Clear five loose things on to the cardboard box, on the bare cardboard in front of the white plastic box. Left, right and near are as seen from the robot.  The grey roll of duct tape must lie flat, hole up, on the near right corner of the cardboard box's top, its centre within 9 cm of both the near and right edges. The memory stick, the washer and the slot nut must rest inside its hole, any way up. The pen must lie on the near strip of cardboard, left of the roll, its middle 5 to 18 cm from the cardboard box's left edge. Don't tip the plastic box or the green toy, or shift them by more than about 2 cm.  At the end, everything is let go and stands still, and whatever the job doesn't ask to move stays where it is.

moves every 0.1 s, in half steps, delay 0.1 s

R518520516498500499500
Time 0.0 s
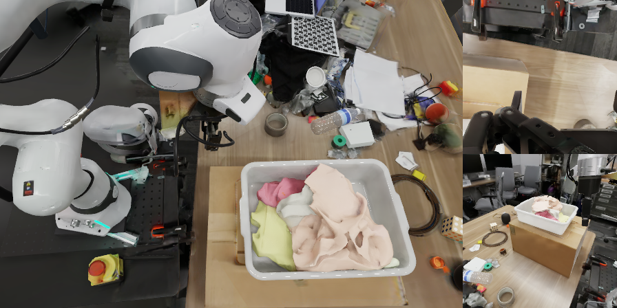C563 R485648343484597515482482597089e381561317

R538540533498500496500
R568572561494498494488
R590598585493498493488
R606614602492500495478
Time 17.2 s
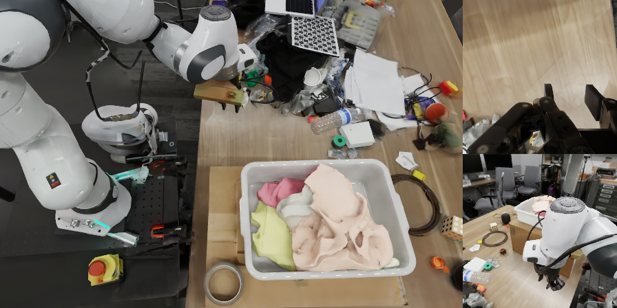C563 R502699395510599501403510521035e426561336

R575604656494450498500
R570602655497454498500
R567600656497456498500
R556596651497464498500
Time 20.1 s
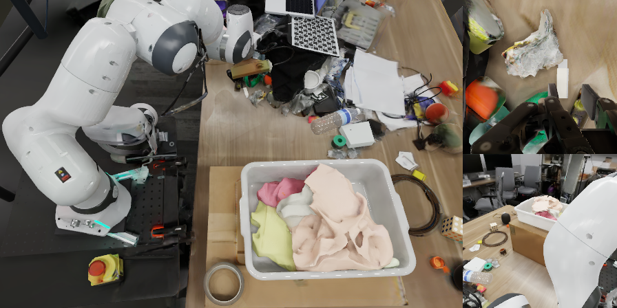C563 R516742454510599501403510478026e458607375

R511556505
R513540506
R515530507
R513518506
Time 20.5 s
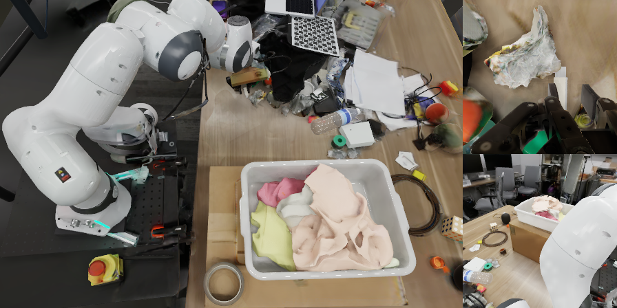C563 R515751454509600501403509478026e460613377

R513508506
R510506504
R508506503
R508506503
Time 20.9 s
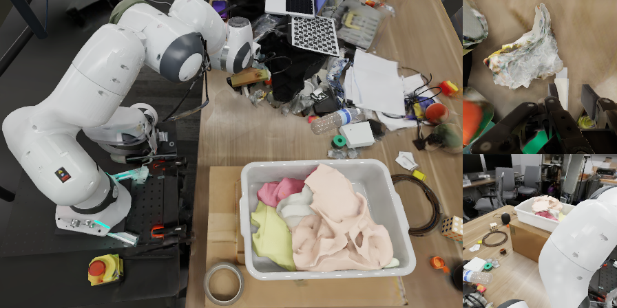C563 R516751454509600502403510478026e460614377

R509506501
R506506502502498497474
R503506499499498497474
R500506500500500500476
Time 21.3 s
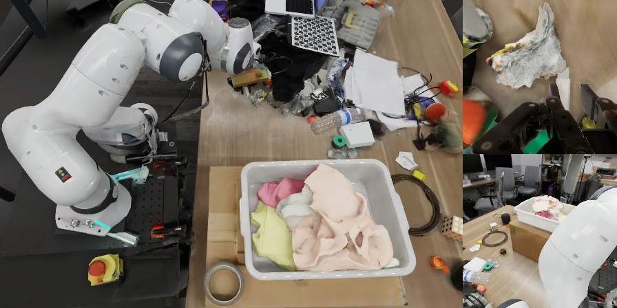C563 R517752454511599503403511478019e460614377

R498504499500500500486
R497504498500500500487
R497504498500500500487
R497504498
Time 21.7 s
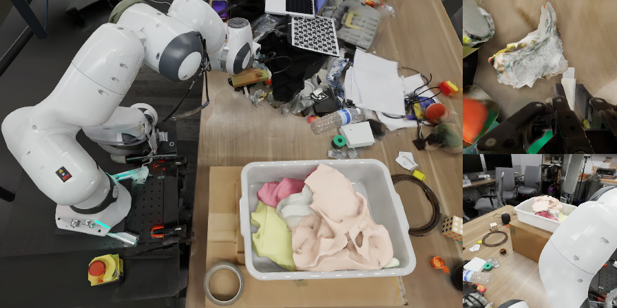C563 R517752455512599502403512477014e459614378

R497504498
R497504498
R497504498
R497504498
R497504498
R497504498
R497504498
R497504498
R497504498
R497504498
R486484491
R479464484
R479416470
R482366453499504502490
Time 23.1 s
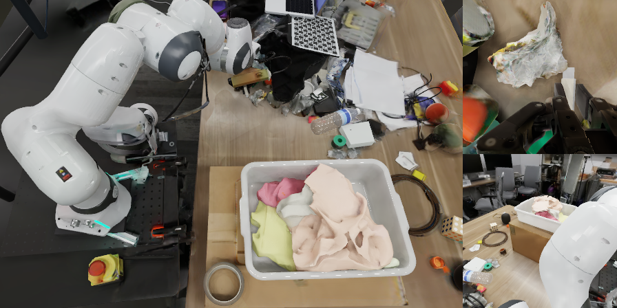C563 R517751455512599503403512477014e459613377

R493342410501510503490
R499334367501516503490
R494350326501522506490
R482366307503526507490
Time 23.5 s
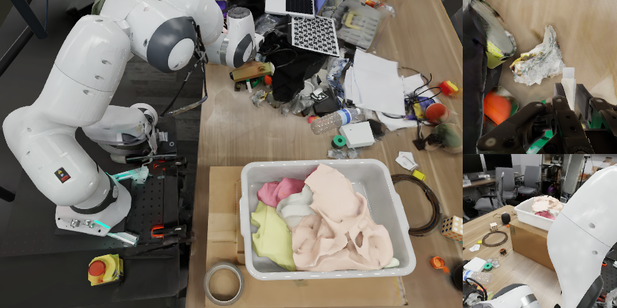C563 R520735447514599503403514482014e457600371

R461372307505526508490
R442372315506526506490
R421366325506524506490
R406362334507522504490
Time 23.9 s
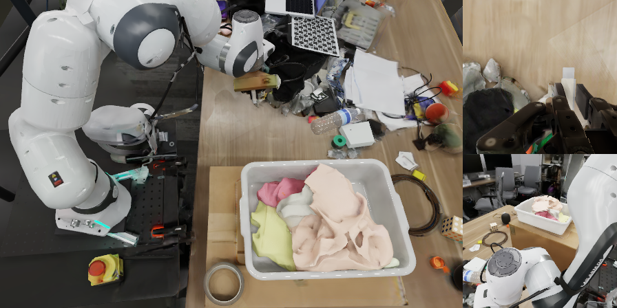C563 R521718419513599503401513499014e450579354

R395358340505522503490
R393358340506520502490
R391360339504520500490
R391362335503518502490
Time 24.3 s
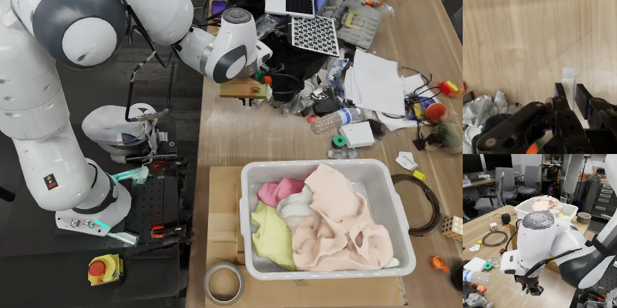C563 R514703402512599505401512512014e437566341

R392366330502518501490
R395370330502518501490
R401380324503520499490
R405390320504522500490
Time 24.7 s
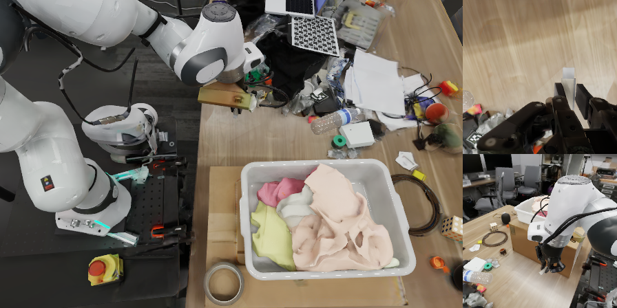C563 R504685382512599506404511524014e413557326

R414406314504522500490
R418418311506522499490
R426434309506520499490
R433446309506520499490
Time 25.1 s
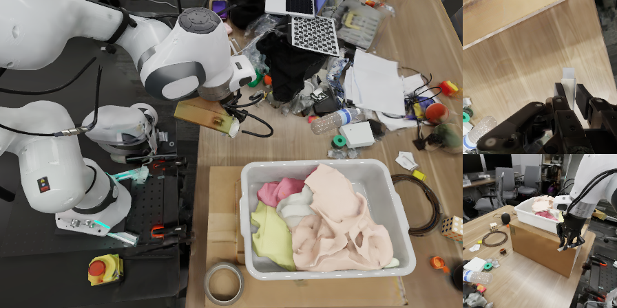C563 R497671356513599506408509538014e388559313

R444462307504520498490
R453474308503520499490
R461486307503518499490
R466494311502518501490
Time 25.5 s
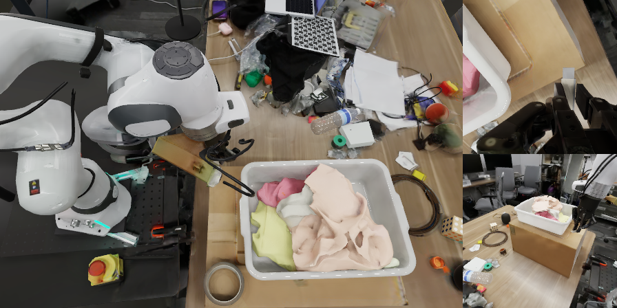C563 R493664328514599508415508551014e370566309

R469498313502518501490
R471498317501518503490
R479494319501518503490
R487490317501518503490
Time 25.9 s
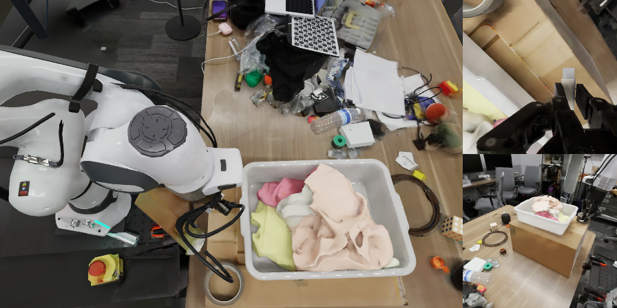C563 R491664300517598509422508563014e366567311

R499492317501516506490
R511496318500516507490
R527520349500510507490
R539546378497504508490
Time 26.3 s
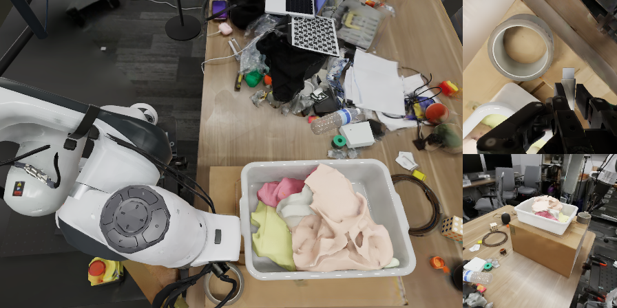C563 R491662273519598509431507572014e373564311

R533544429497498508490
R525532471498496506490
R517514496501494503490
R508500505503492499490
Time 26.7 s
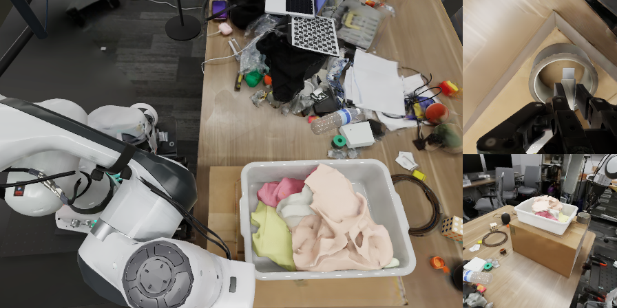C563 R495669260515599506434506575014e387560309

R504492509504492498490
R501490510504492498490
R498492511504494498490
R495496511
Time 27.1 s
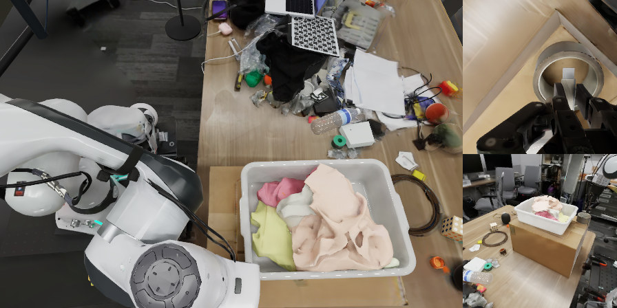C563 R496668260516598507432506573014e389559309

R494496510
R495496508
R494498506
R497500505
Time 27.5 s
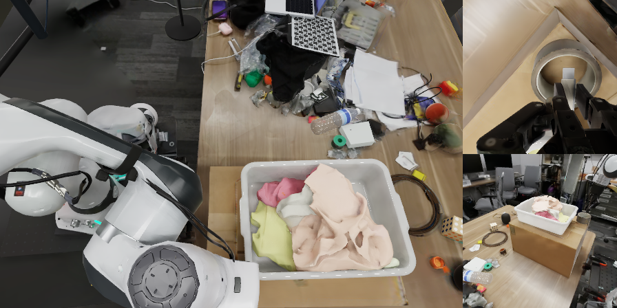C563 R496668261516598508431505572014e388559309

R498502503
R498502503
R499504502
R499504502
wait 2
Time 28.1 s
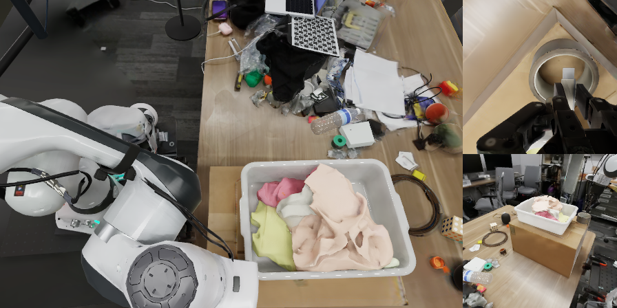C563 R496668261516598509431505572014e387559309

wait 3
R502518501
R503538502
R504556500
R507568497
R508574495
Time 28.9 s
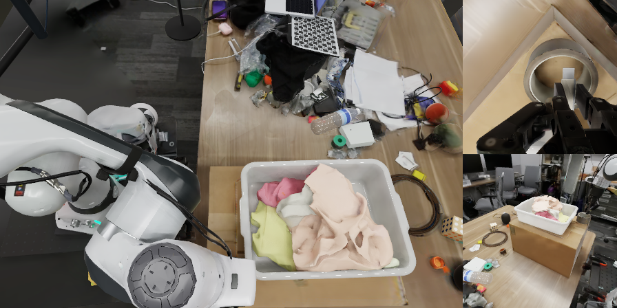C563 R496672263517598509431505573014e389559308

R511574493
R510556492
R509536489
R507518488
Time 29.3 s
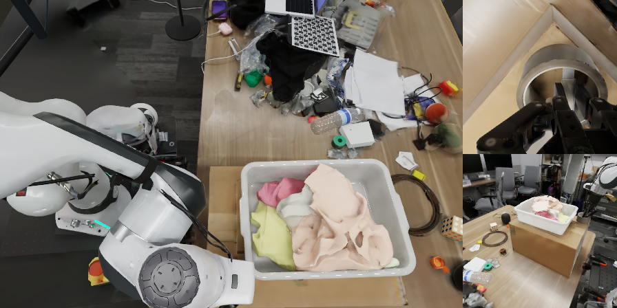C563 R496680263517598509432505573014e394558307

R507508488
R506506490497498501514
R506506490497498501509
R506506490497500501509
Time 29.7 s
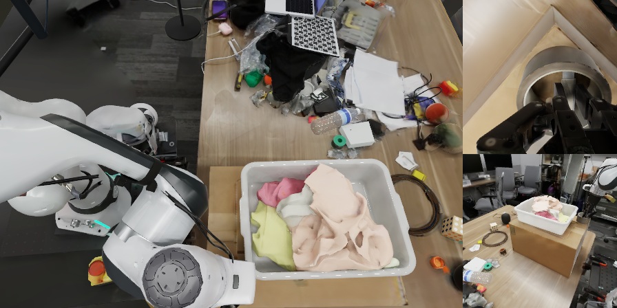C563 R496682263516598509431505573021e396558307

R505504492
R504502493
R503500495
hold
